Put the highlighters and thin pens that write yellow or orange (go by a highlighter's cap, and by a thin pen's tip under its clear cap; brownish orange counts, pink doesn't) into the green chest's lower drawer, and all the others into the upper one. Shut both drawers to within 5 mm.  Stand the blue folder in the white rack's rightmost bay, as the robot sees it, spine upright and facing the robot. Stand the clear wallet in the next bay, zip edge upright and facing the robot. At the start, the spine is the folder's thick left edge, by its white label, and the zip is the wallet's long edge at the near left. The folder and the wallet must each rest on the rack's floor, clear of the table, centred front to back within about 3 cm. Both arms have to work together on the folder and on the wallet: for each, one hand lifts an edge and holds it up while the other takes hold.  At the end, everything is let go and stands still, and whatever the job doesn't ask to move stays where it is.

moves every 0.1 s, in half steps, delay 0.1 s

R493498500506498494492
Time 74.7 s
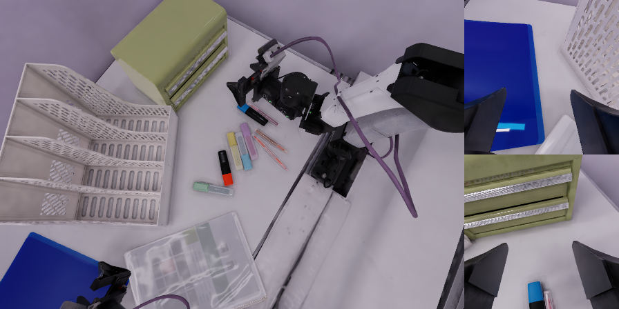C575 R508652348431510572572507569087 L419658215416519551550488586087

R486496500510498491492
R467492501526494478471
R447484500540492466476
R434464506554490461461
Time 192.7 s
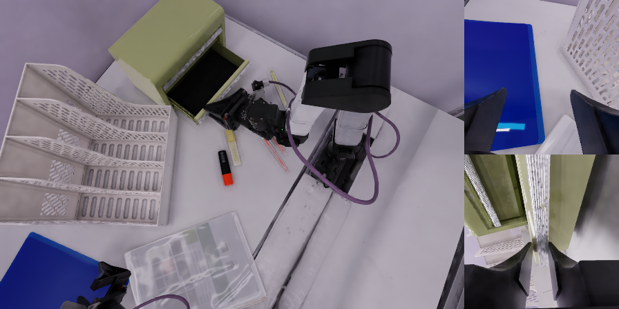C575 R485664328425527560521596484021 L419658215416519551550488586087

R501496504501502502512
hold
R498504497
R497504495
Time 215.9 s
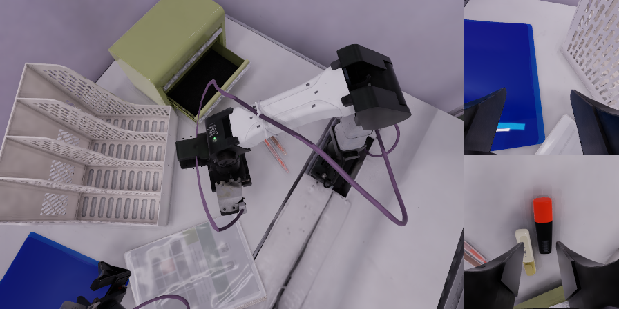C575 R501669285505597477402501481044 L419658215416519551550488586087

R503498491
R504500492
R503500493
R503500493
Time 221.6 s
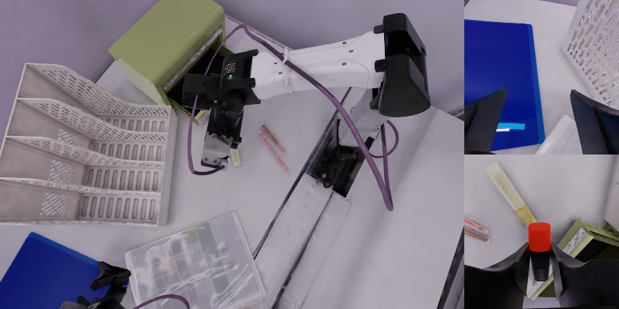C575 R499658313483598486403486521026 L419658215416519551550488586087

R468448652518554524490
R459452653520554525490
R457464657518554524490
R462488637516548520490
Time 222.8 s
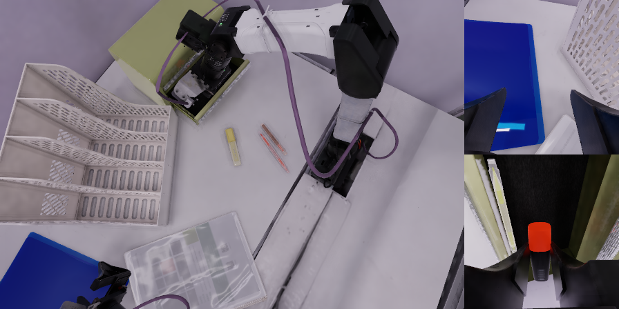C575 R488662351467594506424470557026 L419658215416519551550488586087

R493534529509510506490
R496524527508510504490
R498518526508508504490
R501514523507510503514
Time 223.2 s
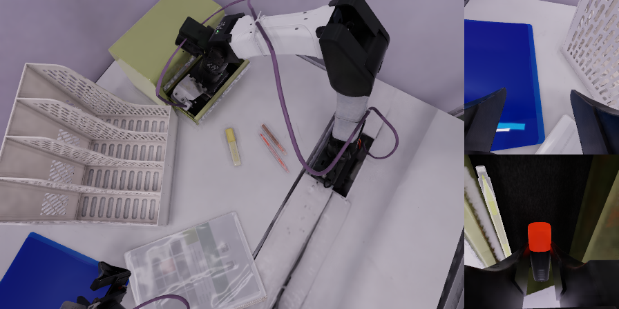C575 R486667352466594507424468557026 L419658215416519551550488586087

R503510522507510503508
R507508522507510503507
R507508522507510503500
R509508520506510501500
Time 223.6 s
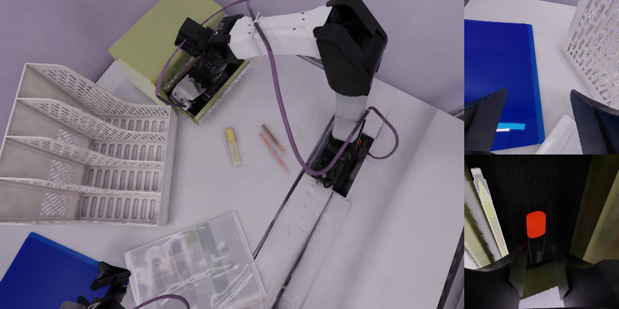C575 R486667352465594507424468556034 L419658215416519551550488586087

R511508519506508501500
R511508519506510501500
R511508519506508501500
R511508519506508501500
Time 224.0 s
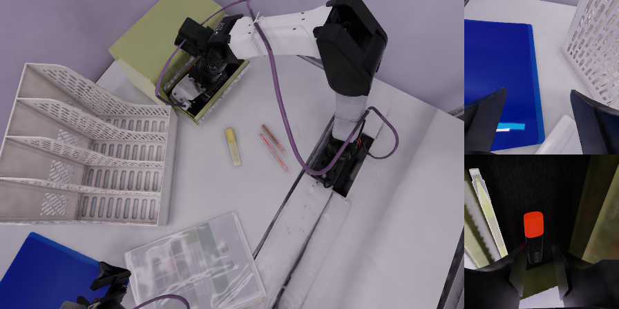C575 R485667352465593507424467556034 L419658215416519551550488586087

R511508519506508501500
R511508519506508501500
R510508518506508501500
R508506516506508501500
R505502511503506501500
R501500509503506501500
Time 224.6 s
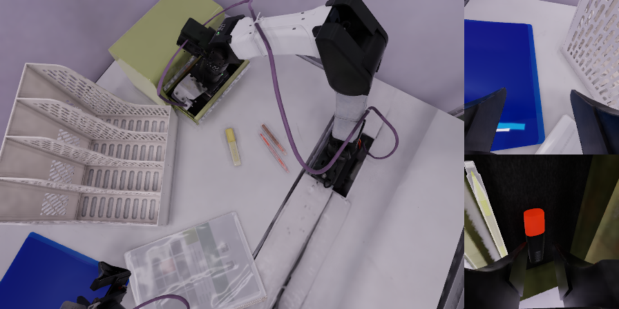C575 R486668354465593509425467557034 L419658215416519551550488586087

R502500506
R502500506
R502500506
R502500506
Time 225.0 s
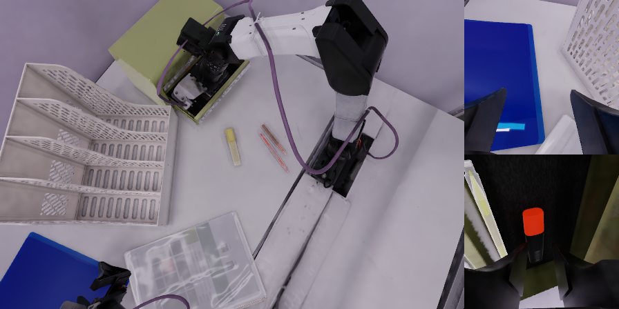C575 R487668354465593509425467558034 L419658215416519551550488586087

R502500506
R501500504
hold
hold
hold
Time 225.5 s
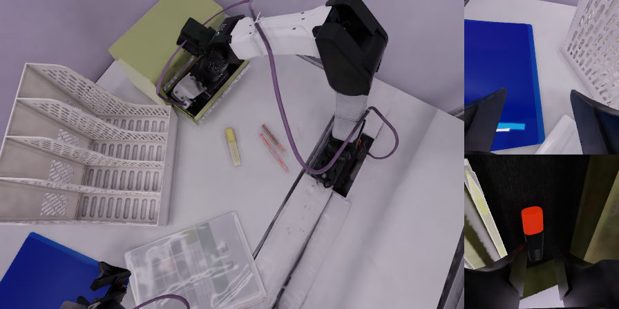C575 R487668354466593510426466559034 L419658215416519551550488586087

hold
R503492498
R507482496
R515456490
R522428483
R528398469500494500500
R528366459501490502500
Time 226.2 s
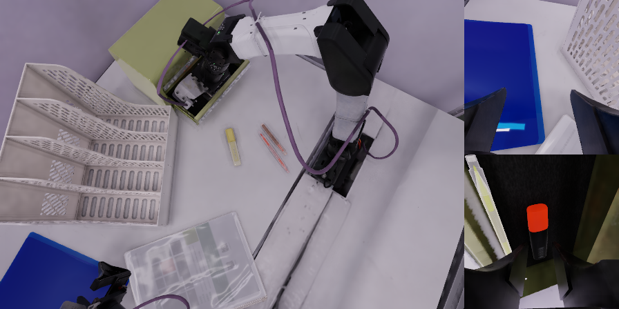C575 R489667353468594510426469560034 L419658215416519551550488586087

R526376432498470497506
R529404403493452490506
R536456374487436480507
R541492361482428473500
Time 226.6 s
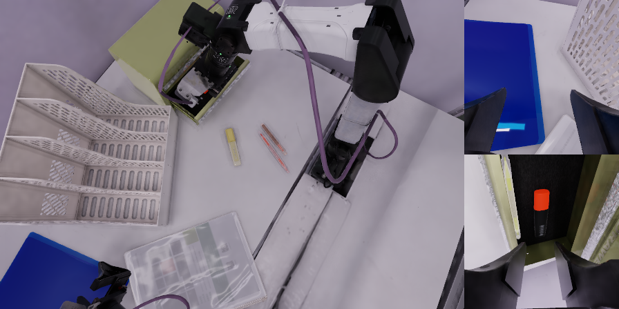C575 R493653346469595506420470552039 L419658215416519551550488586087

R543516360482424473500
R547534359480424475500
R551546362480426475500
R549548368480428477500
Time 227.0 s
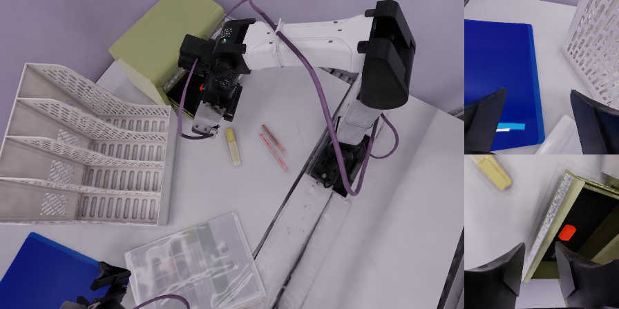C575 R497657328483598491404486524041 L419658215416519551550488586087

R539538387483436482500
R535534402484444484500
R528522428487458487500
R525518444488468489500
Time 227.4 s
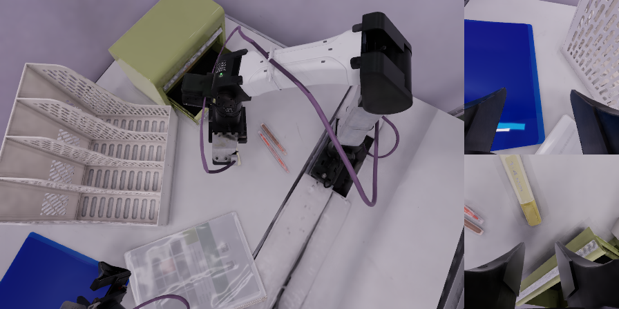C575 R500664313495598483400495497041 L419658215416519551550488586087

R524516457488476489500
R523516463491480490500
R521514464491482490500
R523512465491484490500
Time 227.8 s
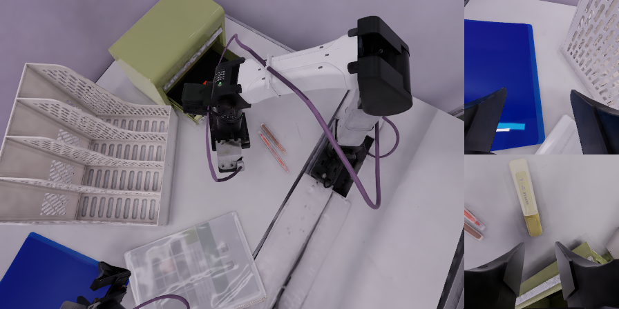C575 R501666310498598481401496488041 L419658215416519551550488586087

R523512465491484490500
R523512465491484490500
R524514464491484490500
R524514464491484490500
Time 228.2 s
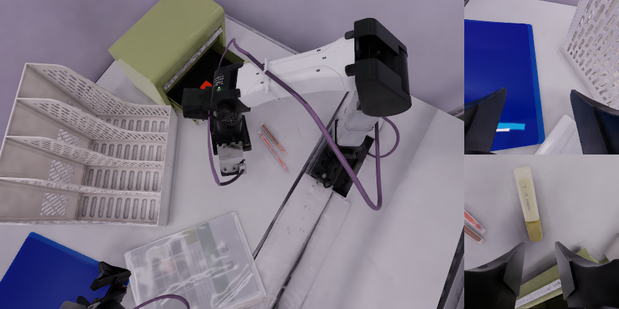C575 R501667308500598480401497485041 L419658215416519551550488586087

R523512470491486490500
R519508475492488491500
R518506476492490491500
R519504478493492493500
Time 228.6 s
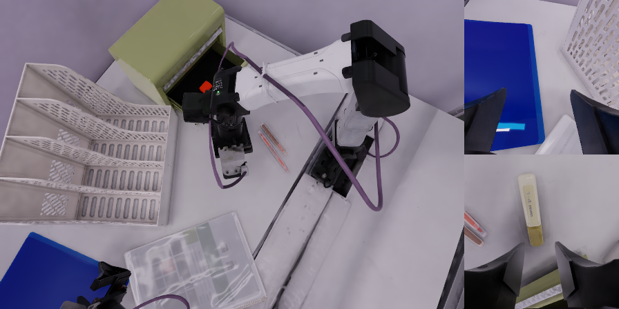C575 R502668307502598480402498482041 L419658215416519551550488586087

R519502478493492493500
R517502479493492493500
R517502479493492493500
R517502479493492493500
R517502479493492493500
R517502479493492493500
R518502480493492493500
R517502486496496493500
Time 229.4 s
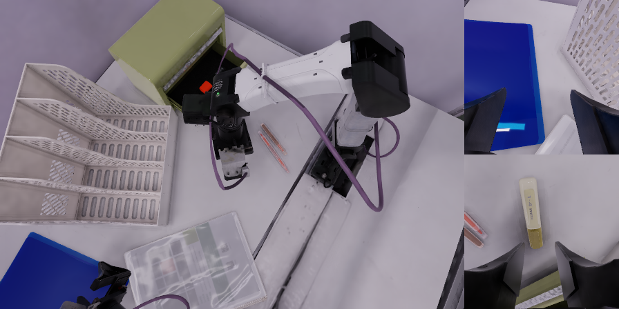C575 R502668305503598478402498480041 L419658215416519551550488586087

R513502494497498495500
R509502496
R508502497
R508502497
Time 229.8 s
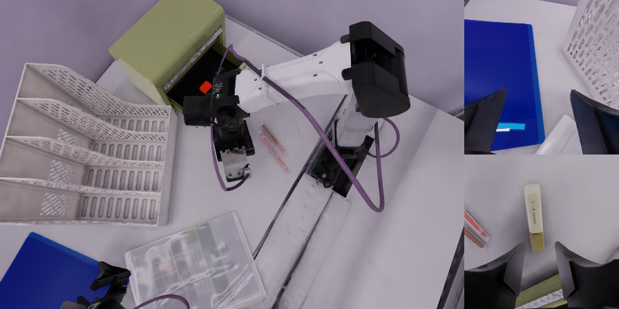C575 R503668304505597477402499479041 L419658215416519551550488586087

R508502497
R506502498
R506500498
R506500498
R506500498
R506500498
R506500498
R504500499
R504500499
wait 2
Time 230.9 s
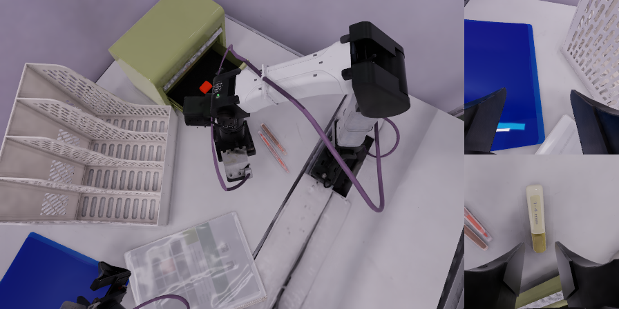C575 R504668304506597476402500479041 L419658215416519551550488586087

hold
R502506499
R503512498
R505518497500498500500
R501518497
R495518496
R492518498501498504500
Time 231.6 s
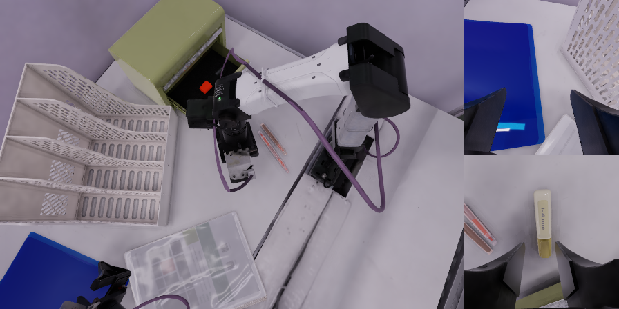C575 R506671303508597476403503478041 L419658215416519551550488586087

R489514498
R489516498
R489516498
R489518498
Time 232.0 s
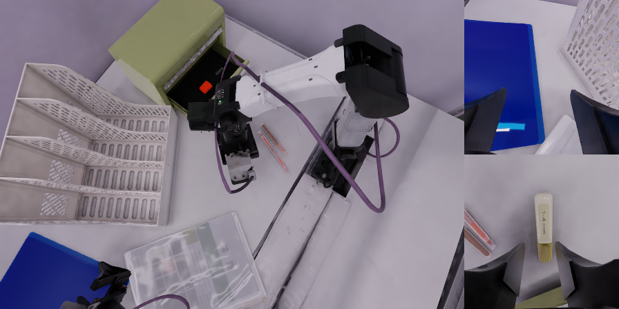C575 R506673303508597476403503477041 L419658215416519551550488586087

R489518498
R488520496
R488518496
R489518495
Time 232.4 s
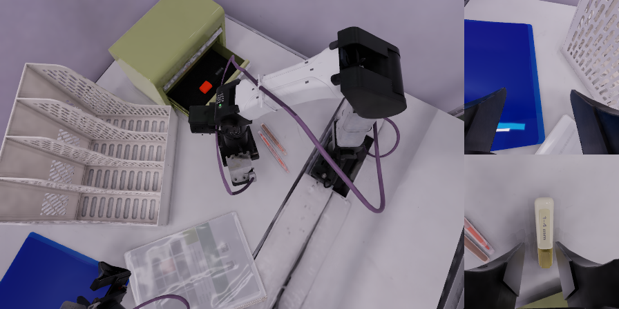C575 R507675302509597476403503476041 L419658215416519551550488586087

R489518498
R489518498
R489518498
R488520496
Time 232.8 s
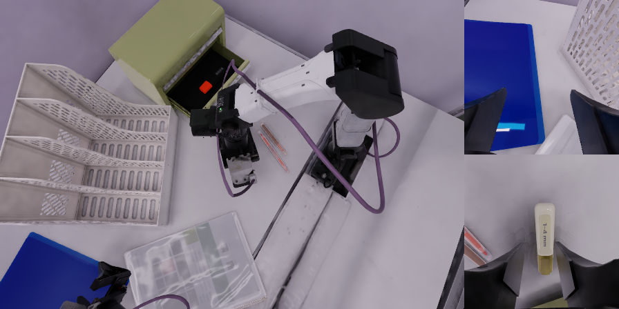C575 R507678302509597476403503476041 L419658215416519551550488586087

R489520498
R489520498
R488518501
R488518501501504504500
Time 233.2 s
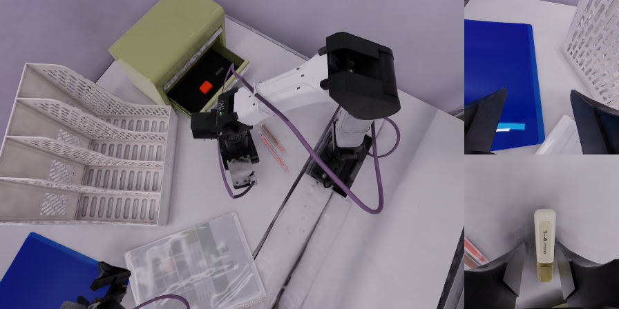C575 R507680301509597476403503475041 L419658215416519551550488586087

R500500500500500500500
hold
R500498500
R496496501
R496496501
R496498501501500502460
R496498501501500502460
R497498502501500502473
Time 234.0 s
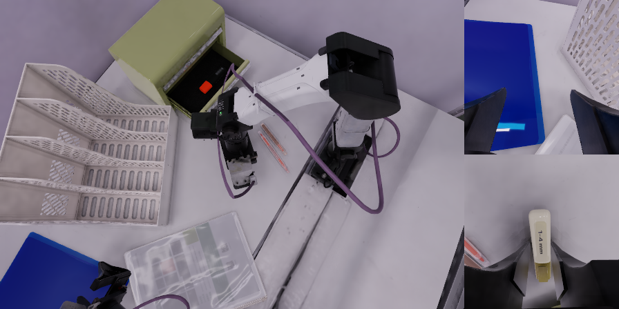C575 R507680301509597476403503475025 L419658215416519551550488586087

R497498502501500502479
R497498502501502502479
R498498501501502502479
R497496499
R498498501
R497498502
R497498502
R497496502
R497498502
R497498502
R497498502
R497498502
R497498502
R497498502
R498498501
R498498501
R497498502
R497498502
R498498501
R497498502
R497498502
R498498501
R497498499
R497498502
R497498502
R497498502
R496498501
R496498501
R497486502
R497476502
R496448508
R493420512
R481388525503520515490
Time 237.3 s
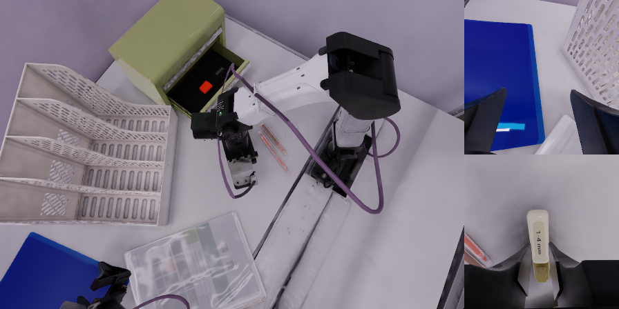C575 R508679301511597476403505475022 L419658215416519551550488586087

R471366539506540530490
R466372557509556538490
R456384571510564539490
R437408586511568538490
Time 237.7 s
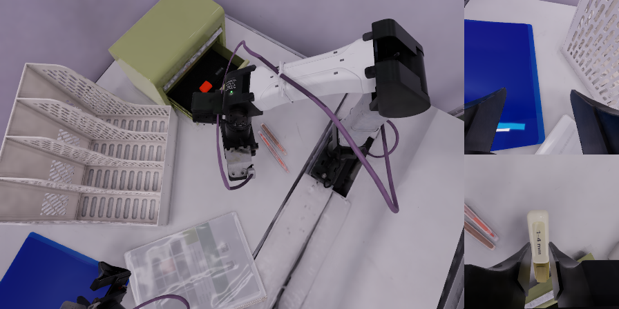C575 R505664305496597477401493490022 L419658215416519551550488586087

R424428598511570538490
R408438610512570540490
R395442617513570544490
R385444623515572548490
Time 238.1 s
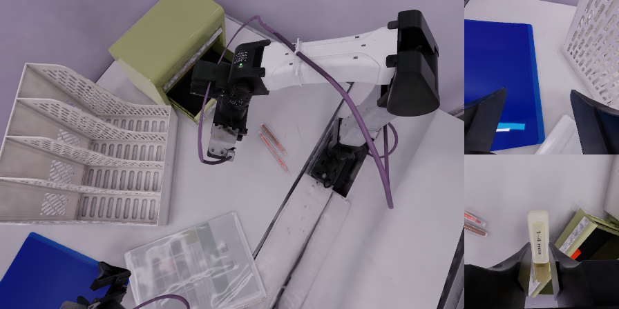C575 R499656317477596485404481521022 L419658215416519551550488586087

R380452627515572548490
R391470614515564543490
R401478603515554540490
R418500579512538533490
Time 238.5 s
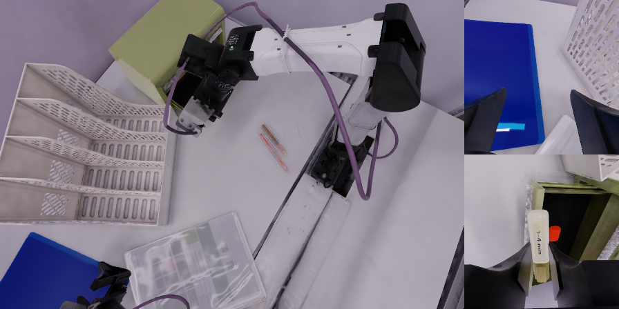C575 R488655331462592499418467547022 L419658215416519551550488586087

R432516563511524527490
R439528553510516522490
R449536546510510518490
R457538544509508513490
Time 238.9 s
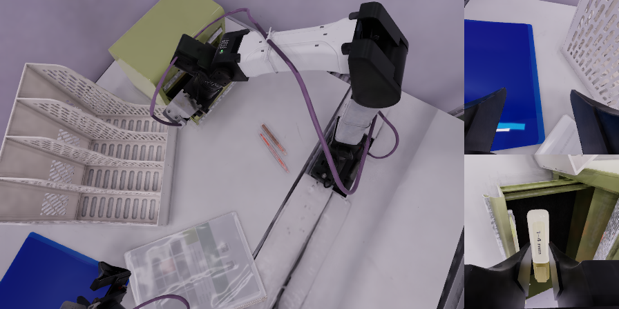C575 R481660337455589505426460554022 L419658215416519551550488586087

R460532541508508512490
R462520540509508513490
R465514538509506513490
R469504533509506513490
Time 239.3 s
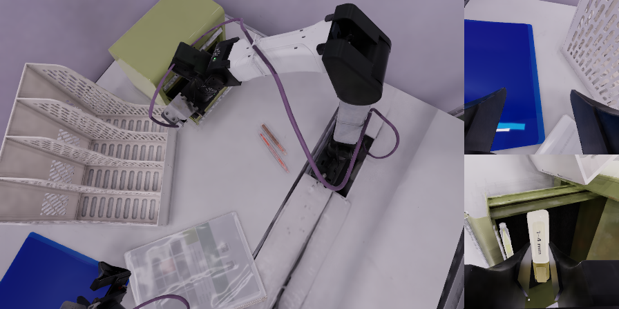C575 R478667339455589505427460555022 L419658215416519551550488586087

R475500531508506512490
R480496528507506510514
R484494526507506510509
R484494526506506508508
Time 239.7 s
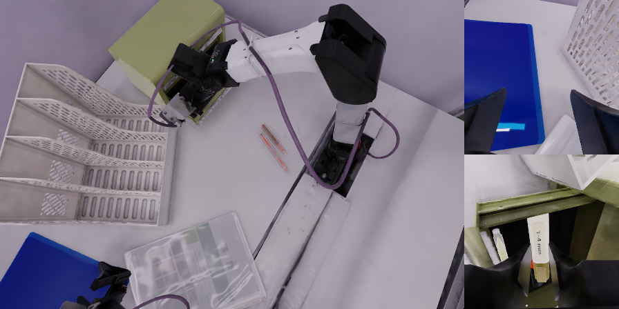C575 R476669340454588506428458555027 L419658215416519551550488586087

R485494524506506508500
R487494523506506508500
R487494523506506508500
R487492523506504508500
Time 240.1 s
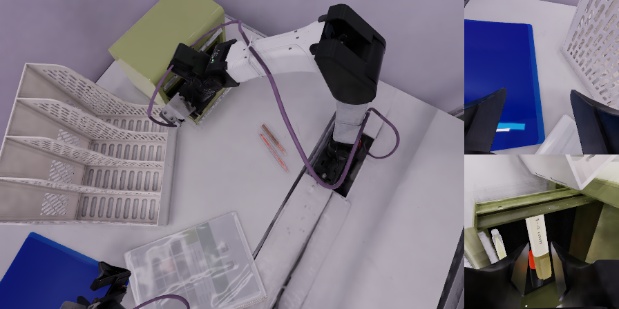C575 R476669340454588506428458555031 L419658215416519551550488586087

R487494523506506508500
R487494523506506508500
R487494523506504508500
R488494522507504507500
R488494522506504506500
R488494522506504506500
R488494522507504507500
R488494522507504507500
R488494522506504508500
R487492523506504508500
R487492523506504508500
R486492522506504508500
R486492522506504508500
R486492522506504508500
R486492522506504508500
R486492522506504508500
R486492519506504506500
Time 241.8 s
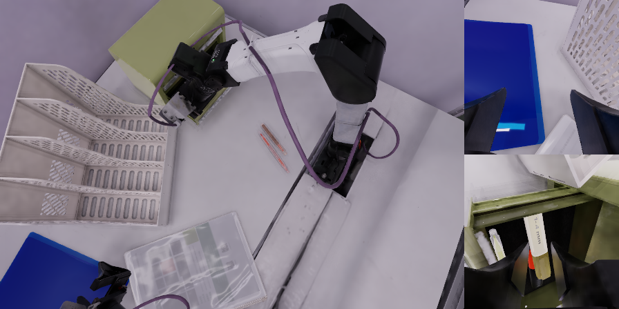C575 R475669341453588507429457555031 L419658215416519551550488586087

R490494514505504504500
R494496509
R494494506
R494494506
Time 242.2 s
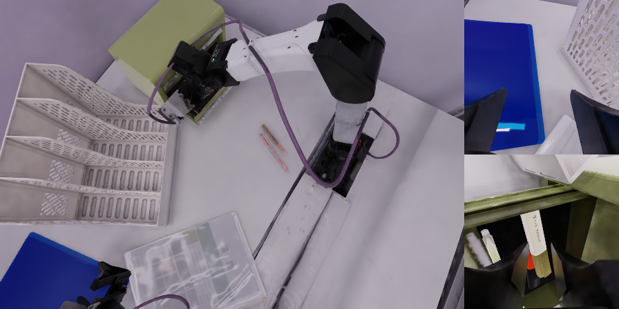C575 R475669342451587509430455556031 L419658215416519551550488586087

R495494503
R495494503
R495496503
R496496505
R500486500
R503478498
R515452490
R524428482
R537400473499506503500
R541378468499512506500
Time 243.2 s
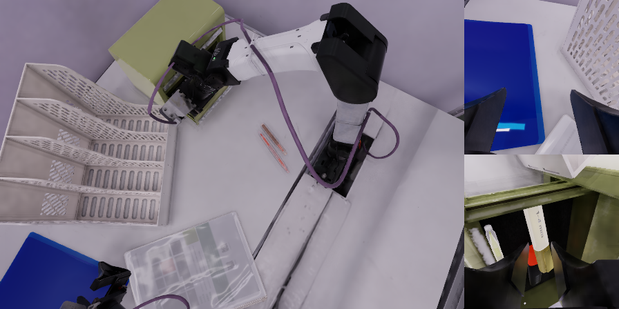C575 R477666342453588509430456556031 L419658215416519551550488586087

R549398458493530504500
R555428449487548502500
R562460446481562501500
R571480445478572500500
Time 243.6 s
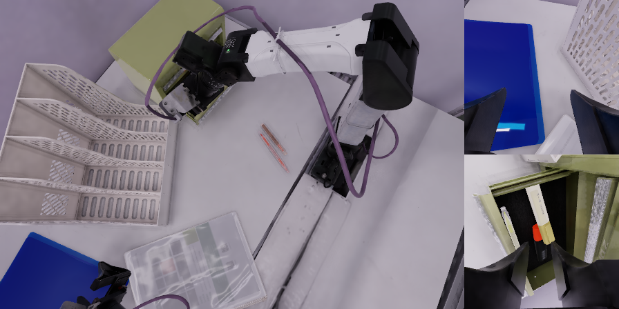C575 R483654336452587512438457566031 L419658215416519551550488586087

R585494443478576500500
R589498440478578500500
R593500437479580502500
R593502437479582505500
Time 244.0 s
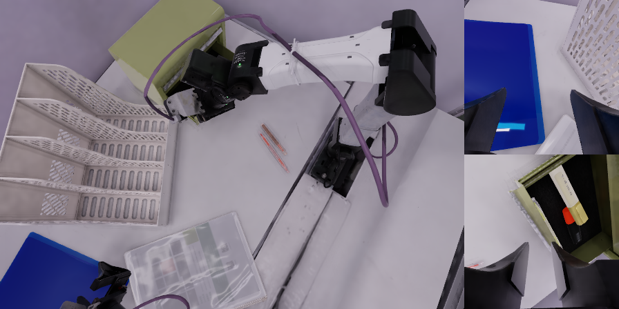C575 R493656327458589517462466586031 L419658215416519551550488586087

R596508435481582503500
R601510434481582503500
R601514434481582503500
R601514434481582503500
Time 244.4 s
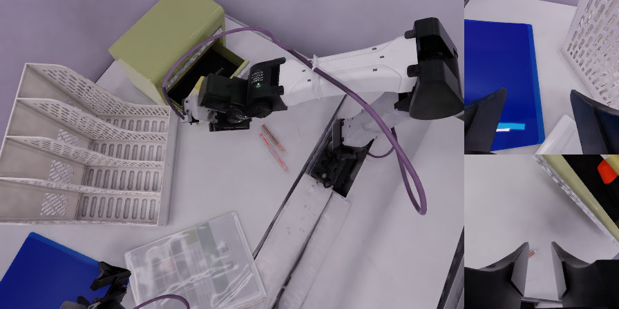C575 R506659316465591522495475597031 L419658215416519551550488586087

R601516434481582503500
R599516436482582502500
R602518436482584502500
R602518436483584500500
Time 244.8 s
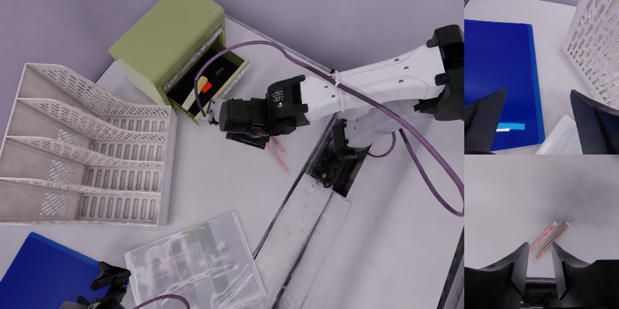C575 R520662305473594523529486595031 L419658215416519551550488586087

R599518440483582500500
R596520442484580498500
R587518453487572499500
R577514460490564500500
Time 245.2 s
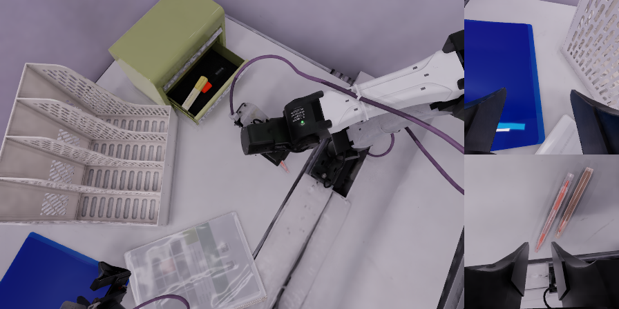C575 R533666294481596521560495580031 L419658215416519551550488586087

R557508474494550499500
R544504483496538498500
R533502492498528497500
R531502496499520496500
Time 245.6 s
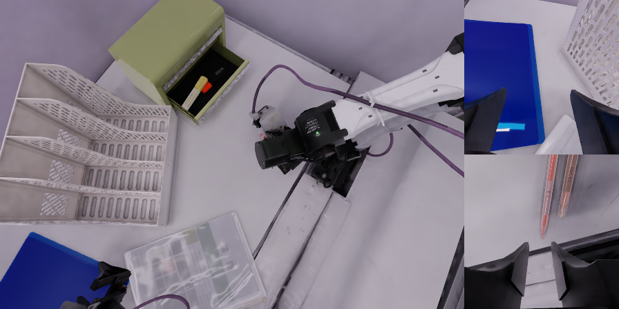C575 R539668289484597521576499565031 L419658215416519551550488586087

R531500496499514496500
R528500495499510496500
R529500497501510494500
R529502497501508494500
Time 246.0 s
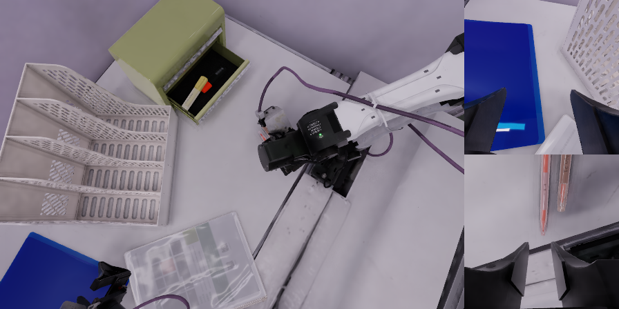C575 R540668287485597520581500559031 L419658215416519551550488586087

R531502496501508494500
R532502498501508494500
R527498501501506494500
R524498503504504495500
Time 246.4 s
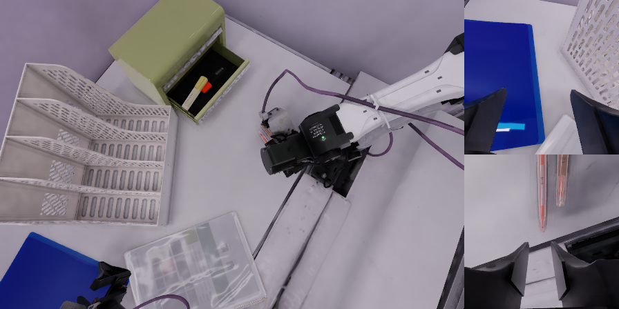C575 R542669286486597519583501556031 L419658215416519551550488586087

R521498505504502495500
R521498505504502495500
R520498508504502495500
R520498508504500495500
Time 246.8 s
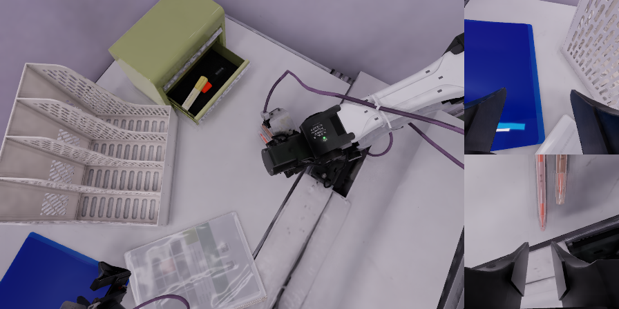C575 R542669286486597519584501555031 L419658215416519551550488586087

R520498508504500495500
R520498508504500495500
R520498508506500494500
R520498508506500494500
R520498508506500494500
R520498508506500494500
R520498508506500494500
R517498508504500495500
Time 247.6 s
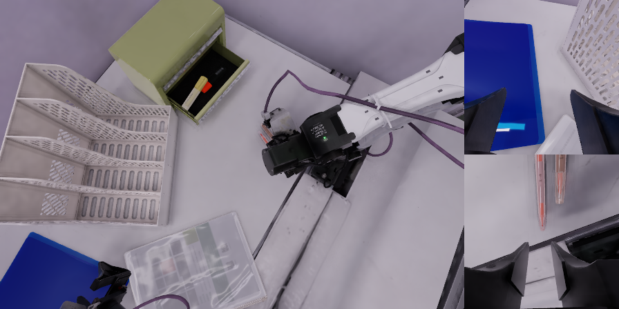C575 R542669286486597519584501555031 L419658215416519551550488586087

R514498507
R512498507
R512498507
R512498507
R512498507
R512498507
R511498505
